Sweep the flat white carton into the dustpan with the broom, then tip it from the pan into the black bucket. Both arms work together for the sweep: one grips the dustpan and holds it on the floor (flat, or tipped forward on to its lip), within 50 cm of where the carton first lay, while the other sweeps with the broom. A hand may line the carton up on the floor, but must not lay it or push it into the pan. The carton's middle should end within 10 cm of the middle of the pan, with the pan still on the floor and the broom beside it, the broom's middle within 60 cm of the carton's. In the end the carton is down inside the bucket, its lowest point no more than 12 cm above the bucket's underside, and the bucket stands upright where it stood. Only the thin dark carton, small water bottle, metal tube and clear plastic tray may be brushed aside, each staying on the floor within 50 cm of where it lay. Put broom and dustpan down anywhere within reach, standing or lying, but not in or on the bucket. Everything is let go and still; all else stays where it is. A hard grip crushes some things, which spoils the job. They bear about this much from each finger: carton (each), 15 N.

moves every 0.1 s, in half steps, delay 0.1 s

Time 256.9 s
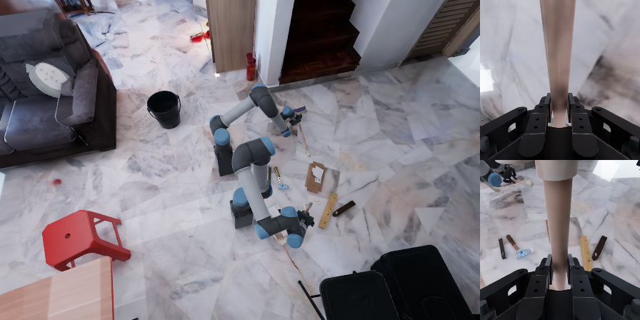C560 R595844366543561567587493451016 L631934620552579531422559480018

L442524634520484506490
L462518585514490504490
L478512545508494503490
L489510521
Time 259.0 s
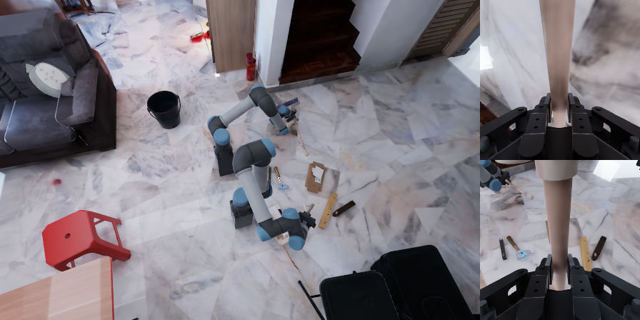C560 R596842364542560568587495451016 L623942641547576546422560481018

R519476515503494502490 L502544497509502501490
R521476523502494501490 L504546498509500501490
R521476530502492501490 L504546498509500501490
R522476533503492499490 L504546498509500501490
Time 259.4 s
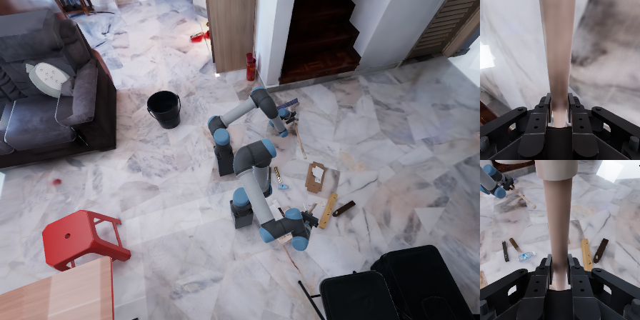C560 R598839365540560570588496453016 L623947641547574548422560483018

R522476536503492499490 L503546495509500501490
R522478536503492499490 L503546495509502501490
R522478536500492500490 L503546495509502501490
R522478536500492500490 L502546497509502501490
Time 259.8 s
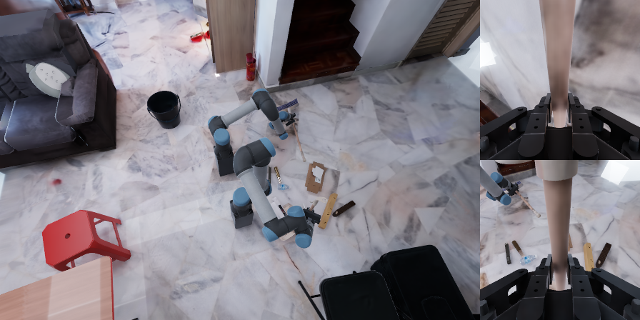C560 R600837369537559572590497456016 L623953641546573551422560485018

R522476536500492500490 L502546497509500501490
R522476536500492500490 L502546497509500501490
R522476536502492501490 L502546497509500501490
R522476536502492501490 L502544497509500501490
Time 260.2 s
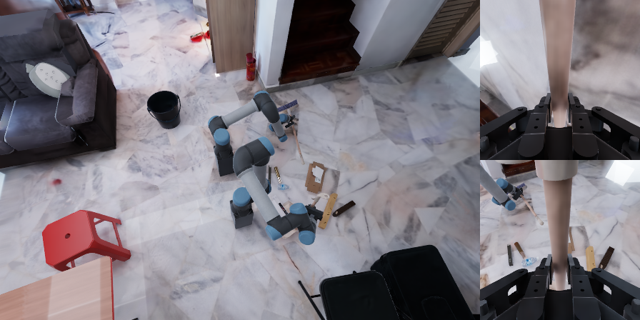C560 R603834373535559573591497459016 L623958642546571553421561488018

R522476536502492501490 L503544495509500501490
R521476535501494498490 L503544495509502501490
R519472529501494498490 L505546496509502501490
R515468524 L504546498509502501490
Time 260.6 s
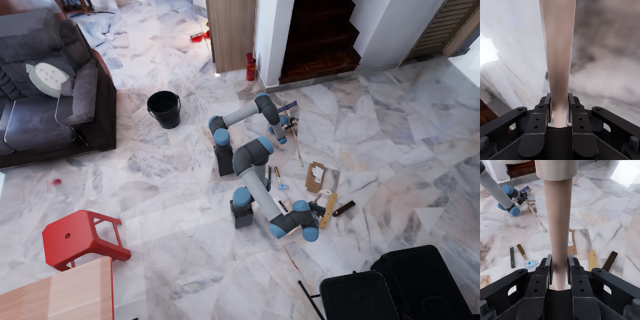C560 R605832377532559574593497462016 L623963642546569556421561490018

R511464516 L504546498509500501490
R508460510 L502546497509500501490
R506464506 L502546497509500501490
R505470503 L502544497509500501490
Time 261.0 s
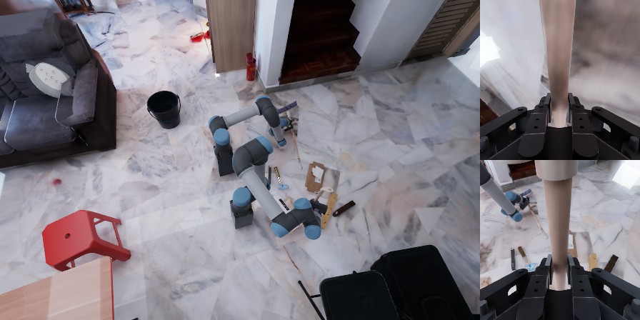C560 R606828379531559575593497463016 L623969642546567558421561492018

R503478502 L502542497507502500490
R503486502 L503538495507502500490
R503490502 L503534495
R503492502 L503530495
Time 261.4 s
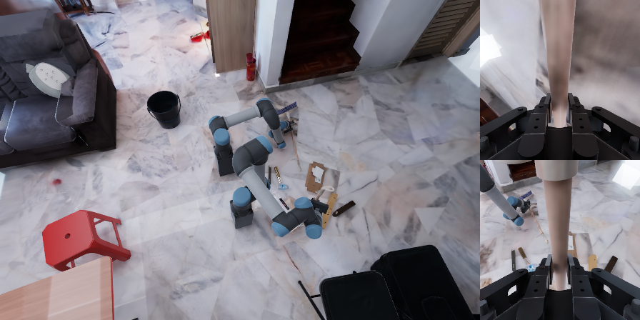C560 R606826379531559575593497464016 L623974642546565560421561494018

R503494502 L503522495502500501518
R502494501 L502518497500500500518
R502496501 L502510497500500500518
L502506497500500500518
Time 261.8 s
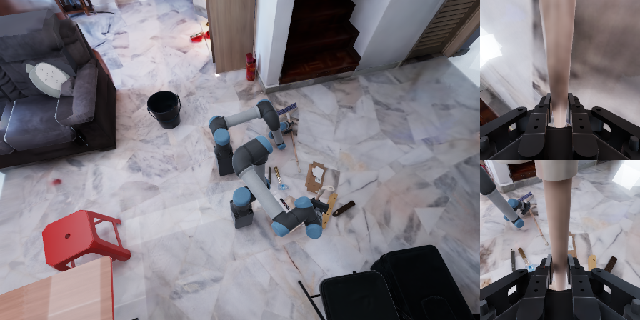C560 R607825380531559575593497464016 L623977642546565561421561495019

L502500494500500500517
L500498493
L498490489
L493482486
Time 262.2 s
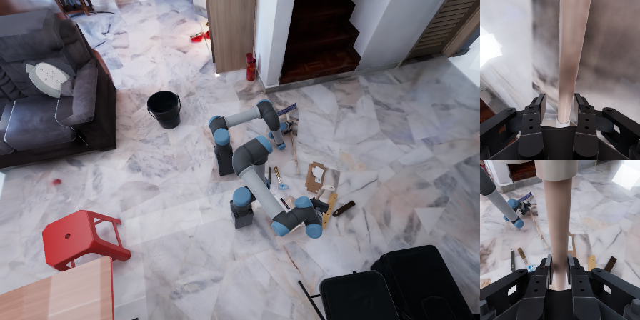C560 R607825380531559575593497464016 L623977642546564561421561495036

L492474483
L490468482
L492470483
L493470486500500500540
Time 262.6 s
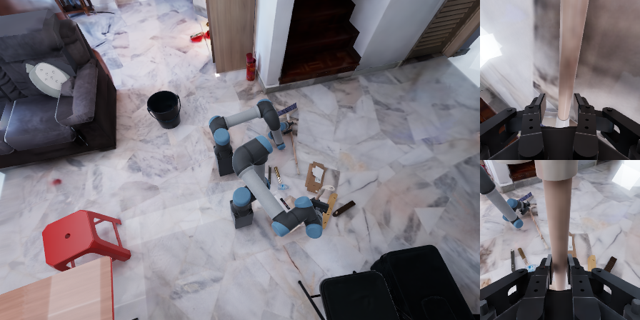C560 R607825380531559575593497464016 L622975640546565561421561495036

L496470488500500500540
L496470488500500500540
L498476492500500500540
L498476492500500500540
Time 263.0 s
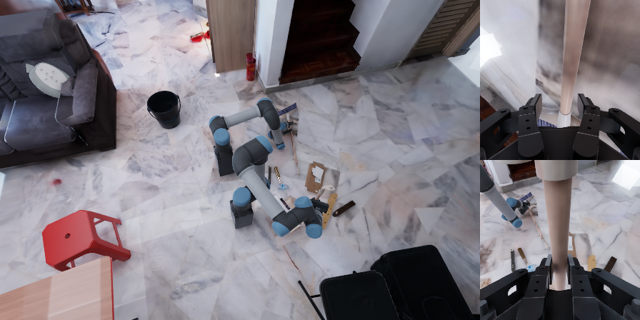C560 R607825380531559575593497464016 L621972639546565561421561495052

L499478494500502500526
L500478496500502500512
L500478496500502500509
L500478496
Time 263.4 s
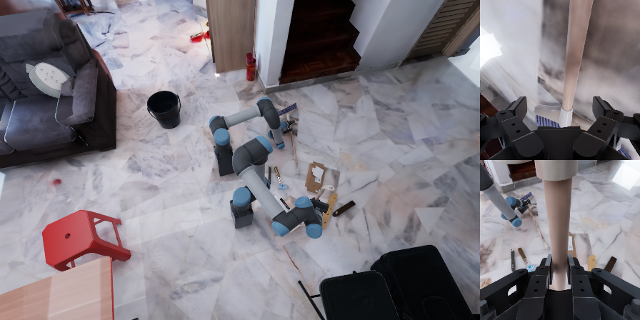C560 R607825380531559575593497464016 L621970638546565561421561495083

L500482496
L500484496
L500484496
L502484497
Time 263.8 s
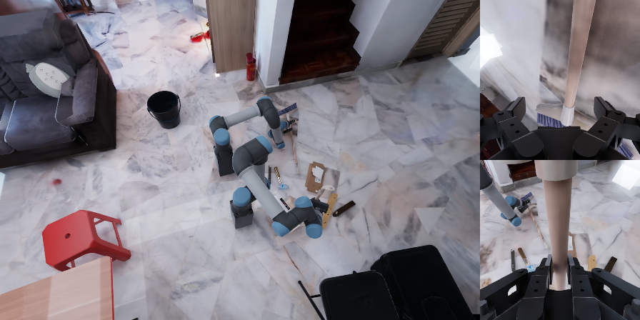C560 R607825380531559575593497464016 L620968638546565561421561495085

L502486497
L503486495
L502488494
L502488494
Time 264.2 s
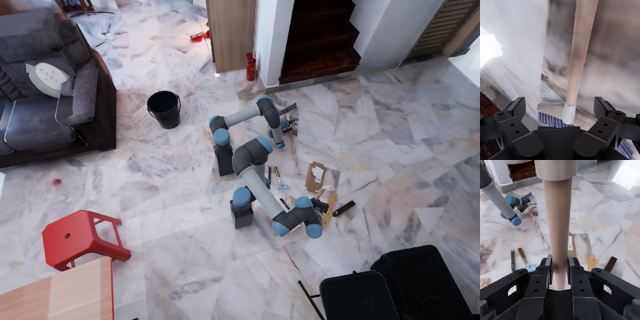C560 R607825380531559575593497464016 L620966638546564561421561495085

L500488496
L500488496
L502490497
L502490497
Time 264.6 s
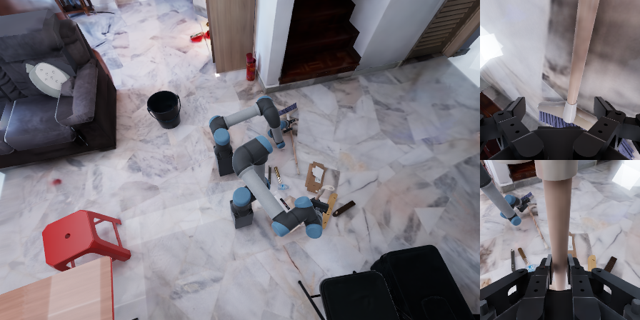C560 R607825380531559575593497464016 L620965638546564561421561495085

L502490497
L500488496
L500488496
L500490496
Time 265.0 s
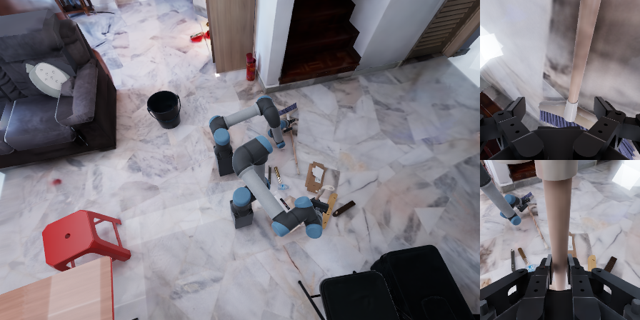C560 R607825380531559575593497464016 L620965638546564561421561495085

L500492496
L500494496
L502494497
L502496497
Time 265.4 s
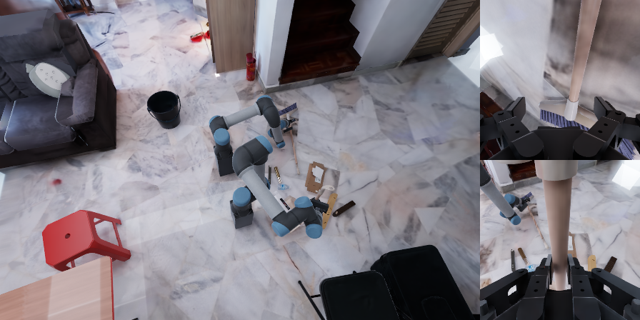C560 R607825380531559575593497464016 L620964638546564561421561495085

L502498497
hold
hold
hold
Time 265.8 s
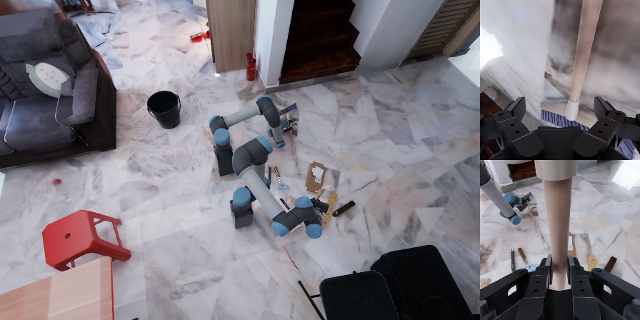C560 R607825380531559575593497464016 L620963637546565561421561495085

R503498507500498500490
R508492524500492500490
R517482551500482500490
R527468584500470500490
R535456623499456502490
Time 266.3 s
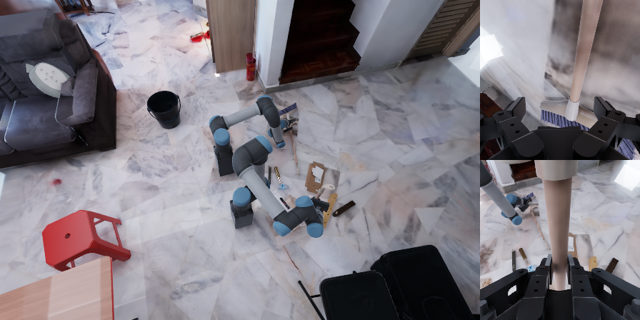C560 R607824382529559576594497466016 L620963637546565561421561495085

R538444660499444502490
R535434696499434502490
R527426731500424500490
R512422762500418500490
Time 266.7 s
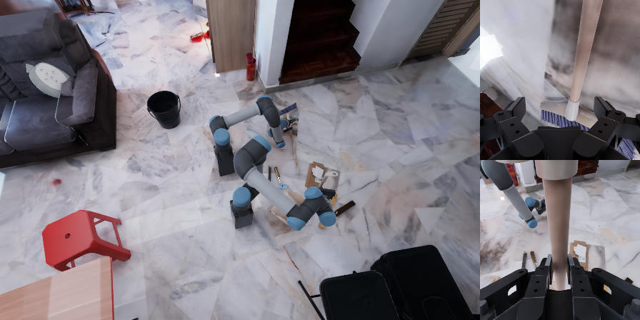C560 R612818399512559580599497487016 L620963637546565561421561495085

R503438709500434500490
R485436726500430500490
R466434742500426500490
R466448694500440500490
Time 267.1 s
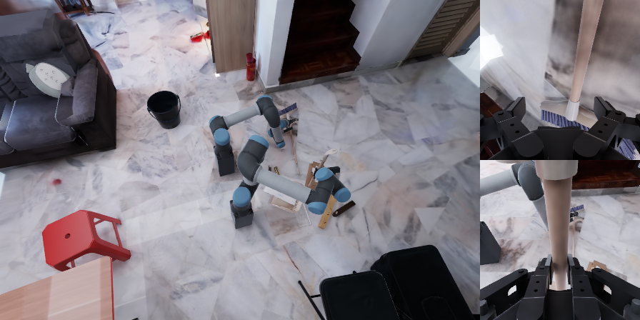C560 R613810427488559580599497517016 L621963637546565561421561495085

R445442719500434500490
R421440734500428500490
R431452689500442500490
R407450707500436500490
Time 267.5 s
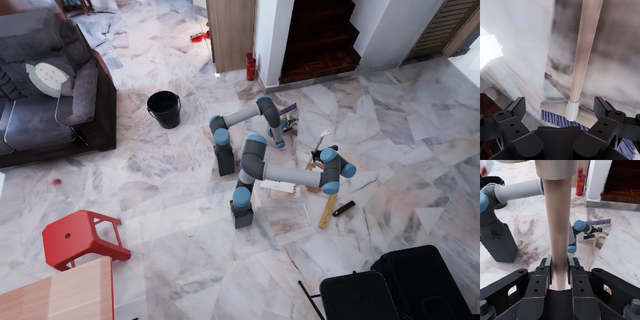C560 R608803453466559574590497543016 L620963637546565561421561495085

R388448711500434500490
R363446721499430502490
R386458674499444502490
R375460665499444502490
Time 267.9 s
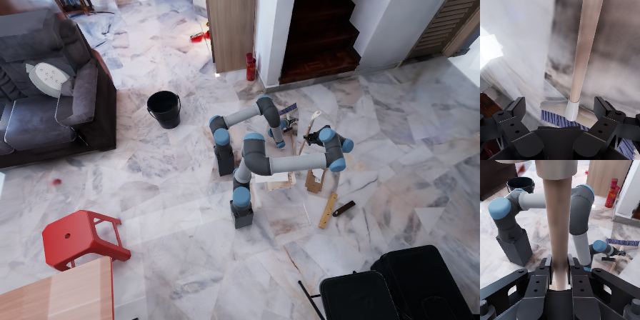C560 R596797478448558562576498565016 L620963637546565561421561495085

R374464647500448500490
R373466635500450500490
R382470617500456500490
R406476587500466500490
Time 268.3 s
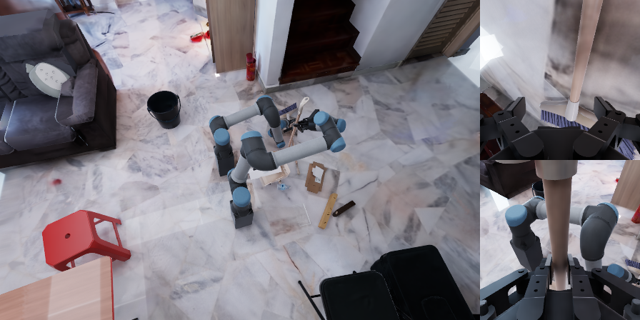C560 R582793496435558549560498580016 L620963637546565561421561495085

R434484558500478500490
R460490533500486500490
R479494518500492500490
R489496510
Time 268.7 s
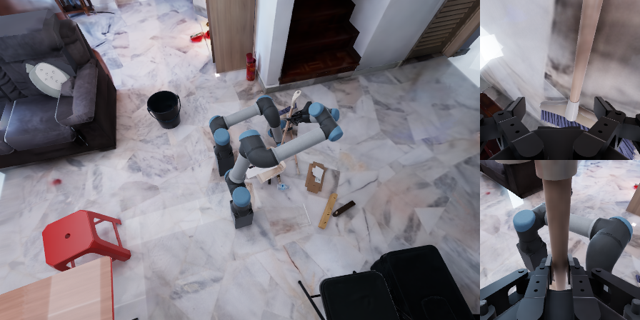C560 R573791505430558542550498586016 L620963637546565561421561495085

R495498504
R496498502
hold
hold
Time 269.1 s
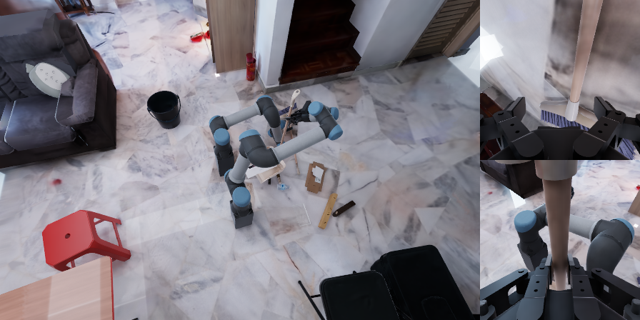C560 R572791505430558541549498587016 L620963637546565561421561495085

hold
L502494497498500499500
L512476484493500496500
L527448465487502491500
L542410442478504486500
L557372411468506479500
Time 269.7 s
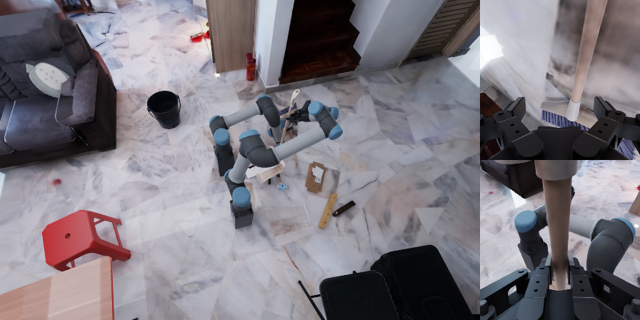C560 R572791506430558541549498587016 L621961636547565559422562494085

L562336381459508476500
L561304349449510472500
L545340374457508477500
L534322351450508478500
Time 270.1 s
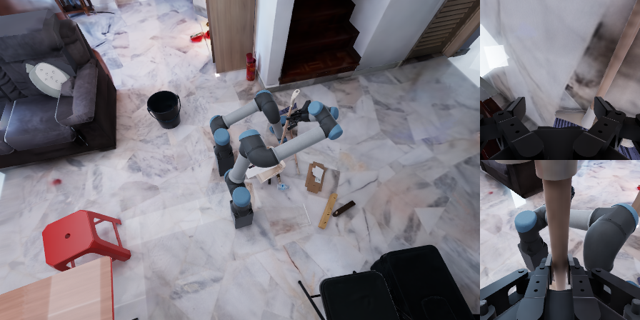C560 R572791506430558541549498587016 L628944624555569548428567486085

L516304327443508478500
L509340356453508484500
L490316327444508483500
L464300301434508484500
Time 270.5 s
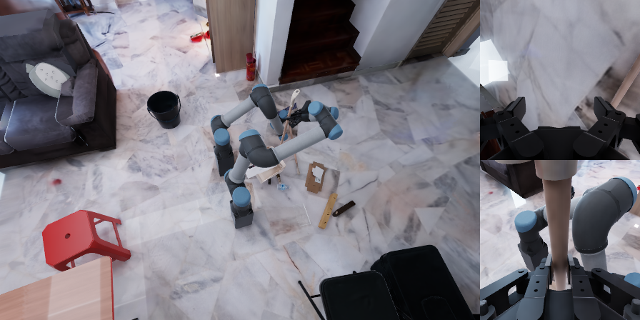C560 R572791506430558541549498587016 L631923607562572531433569473085

L466338335447508487500
L438322308438508489500
L408314289432508492500
L419352327444506495500
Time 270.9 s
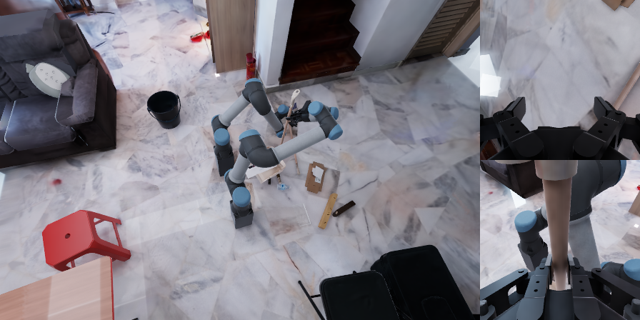C560 R572791505430558541549498587016 L627902586567573512436565459085

L390342305436508497500
L414386357452506500500
L383374334444508502500
L353370318437508505500
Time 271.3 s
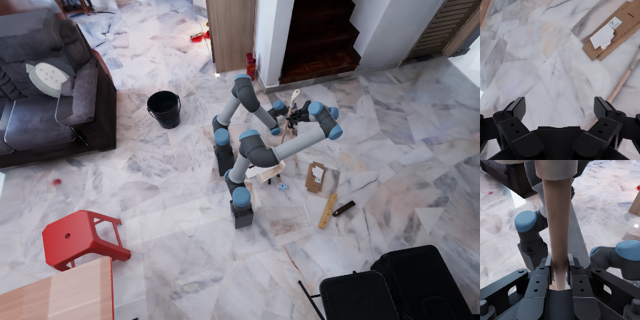C560 R572791505430558541549498587016 L616884565569572492436555446085

L375396351449508505500
L348394338442508508500
L331400337439508513500
L363424369452508512500
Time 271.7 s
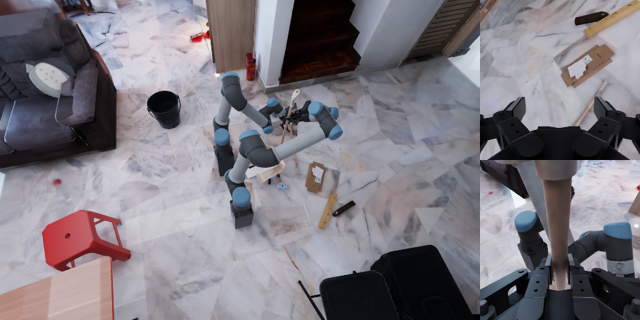C560 R572791505430558541549498587016 L601870546567570474434539436085

L348428367449508512500
L344436373450508515500
L339442377451508516500
L345450386453508517500
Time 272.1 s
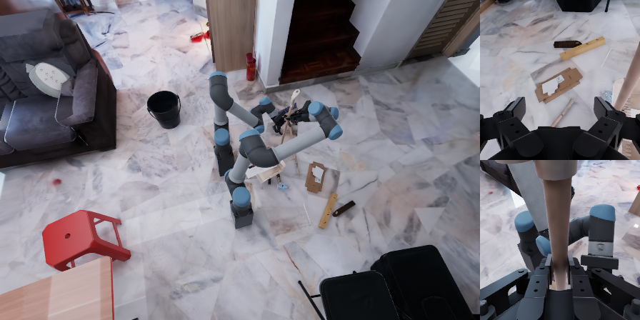C560 R572791505430558541549498587016 L583861530562565457430522432085

L365462406461508516500
L398474430471506512500
L432484454482506510500
L459492471490504505500
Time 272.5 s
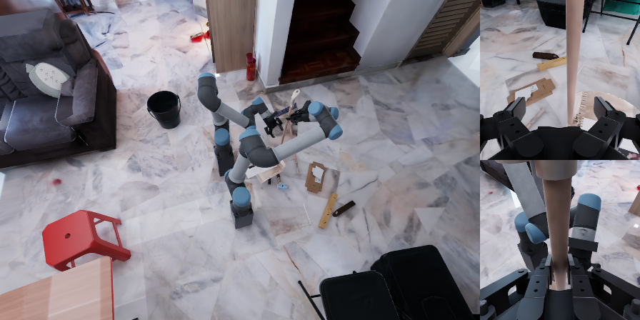C560 R572791505430558541549498587016 L567855518557561445428506431085

L478496483493502503500
L488498490
L493500493
L496500495
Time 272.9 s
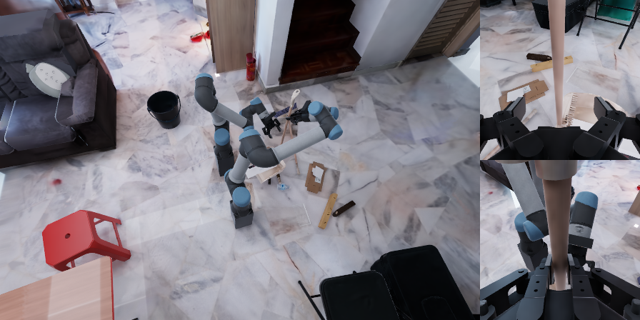C560 R572791505430558541549498587016 L563855516556560442427502432085

L498500496
hold
hold
hold
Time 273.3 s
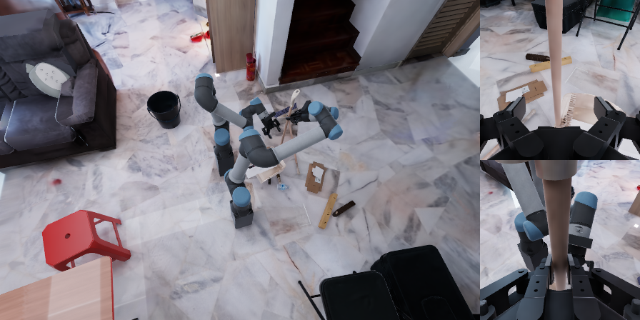C560 R572791505430558541549498587016 L563855516555560442427501432085

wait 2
L503502499
L507506497
L513510491501500498500
L520516487
L524520485500500496500
L528524482
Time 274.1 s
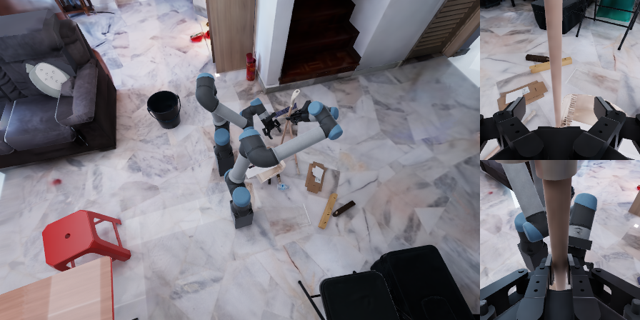C560 R572791505430558541549498587016 L564855515556559442427502432085

L529526481
L530526479500500496500
L528528478
L530528476
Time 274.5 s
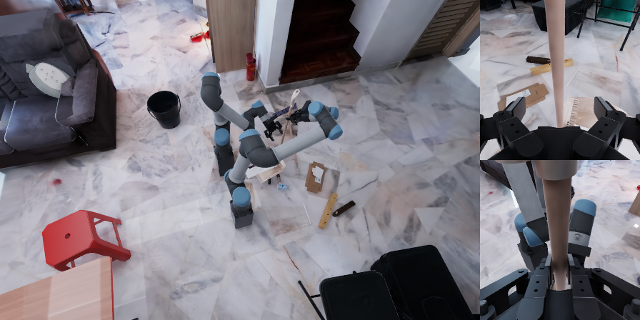C560 R572791505430558541549498587016 L567858512557558442427504432085

L528528475
L526528474
L525528476
L525526476
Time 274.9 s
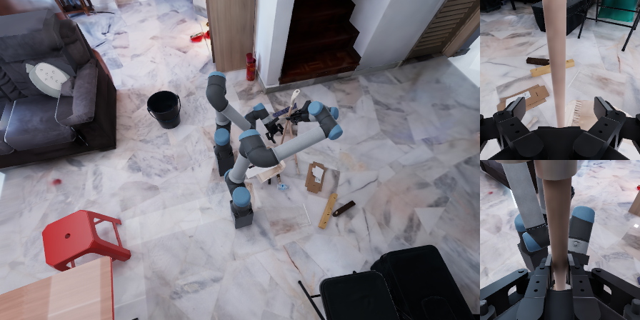C560 R572791505430558541549498587016 L571861509557558442426504432085

L522522481500500500460
L520518484500500500460
L514512490500500500460
L509508494
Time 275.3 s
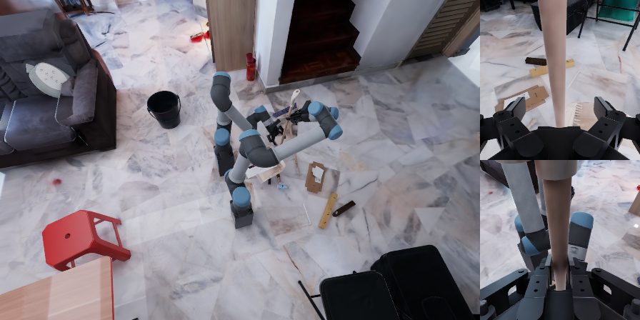C560 R572791505430558541549498587016 L573864507557558442426504432080

L507504497500500500460
L506502499500500500460
L504500500500500500460
L504500500500500500460
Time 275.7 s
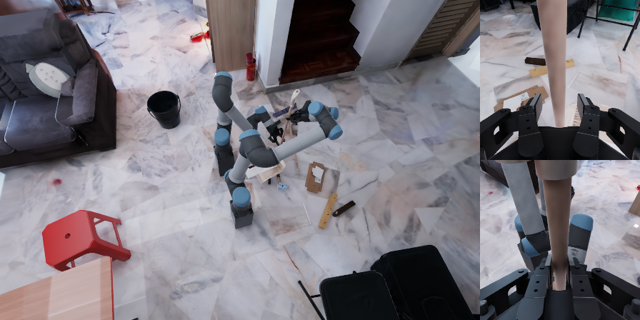C560 R572791505430558541549498587016 L573865506557558441426504433042

L503498499500500500461
L503500499500500500473
L502500501500500500484
L500500500500500500483
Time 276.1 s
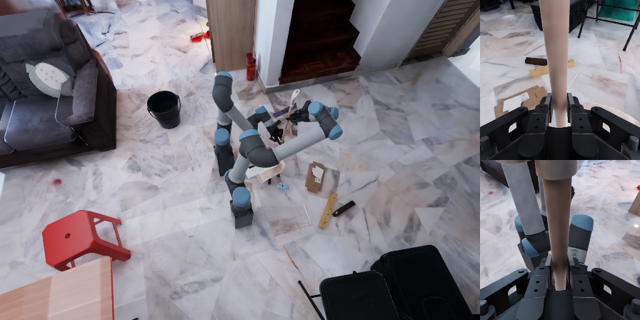C560 R572791505430558541549498587016 L574865506557558441426504433017

L500500500500500500483
hold
R500500500500500500540
R501500498500500500540
R501498498500500500540
R503498499500500500540
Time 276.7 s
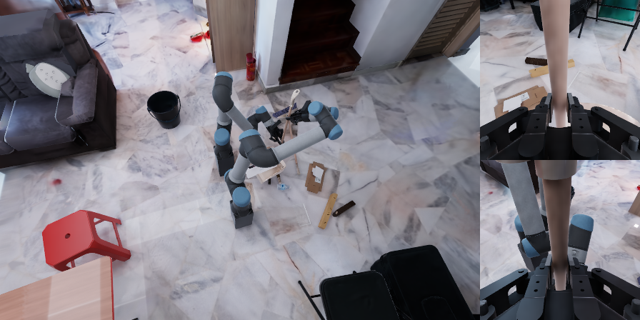C560 R572791505430558541549498587020 L574865506557558441426504433017

R508494495500500500540
R512490493500500500540
R519486489500500500534
R526484486500500500529
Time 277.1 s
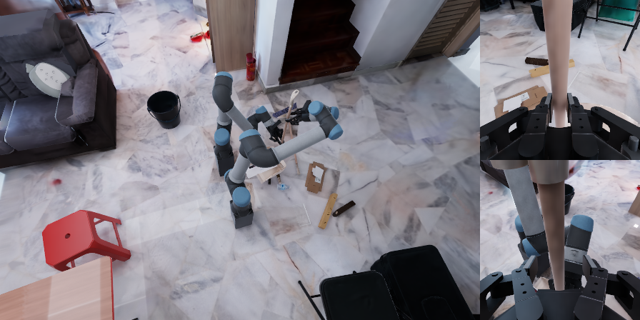C560 R572790505430558541549498587059 L574865506557558441426504433017

R531482484501500503523
R534480484503502507511
R528486487503500507500
R528486487503502509500
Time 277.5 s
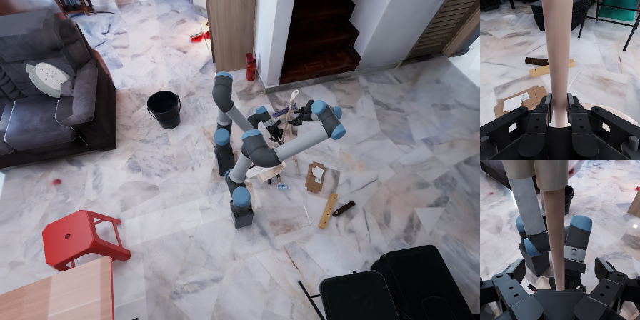C560 R575787503429558541549498587085 L574865506557558441426504433017

R528488487506502513500
R525490487505502515500
R525490487506502516500
R524490489505502515500
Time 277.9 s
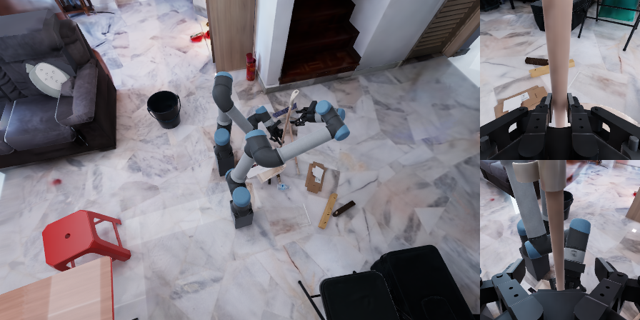C560 R577785502427554543550498587085 L574865506557558441426504433017

R524490489505500515500
R522492492504500512500
R519492493505500510500
R516492494503500509500
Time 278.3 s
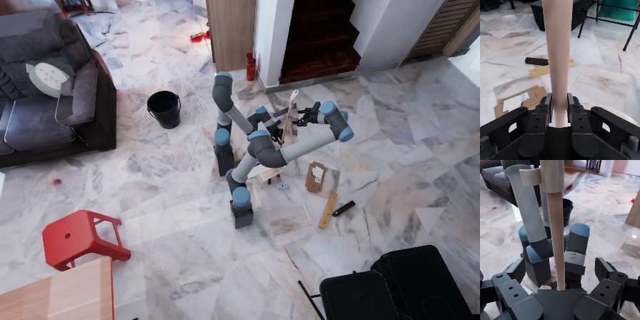C560 R580783500424549544550499587085 L574865506557558441426504433017

R515492495503502509500
R512490496503502507500
R511492498503502507500
R510492499
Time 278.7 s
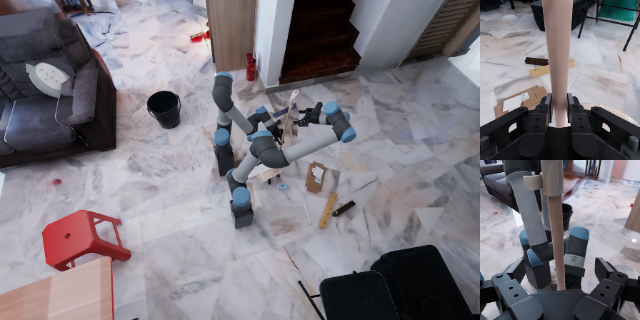C560 R581782500423545545550500586085 L574865506557558441426504433017

R507494500
R507494500
R507494500
R507494500
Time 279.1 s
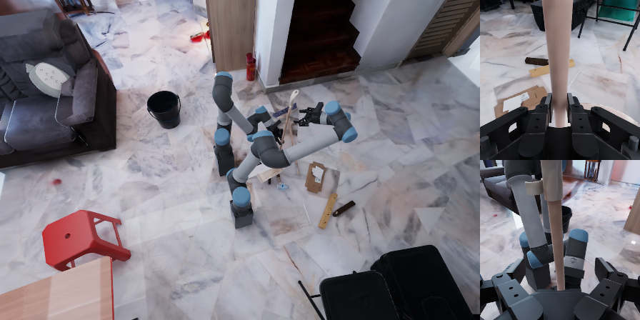C560 R581780499423544546551500586085 L574865506557558441426504433017

R504496500
R504496500
R504496500
R504496500
